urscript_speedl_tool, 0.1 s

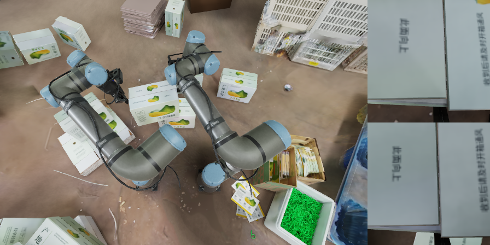R -31 754 599, -28 95 -14, -26 6 96, 0. L -310 755 523, 41 91 -5, 26 -17 -95, 0. Camera 1151, 0 89 46, 100 0 0

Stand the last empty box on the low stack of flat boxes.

speedl(in_tool([0.052, 0.011, 0.019, -0.03, 0.01, -0.04]), a=5) # right
rq_move(255) # right
speedl(in_tool([-0.052, 0.000, -0.016, 0.01, 0.05, -0.07]), a=5) # left
rq_move(254) # left
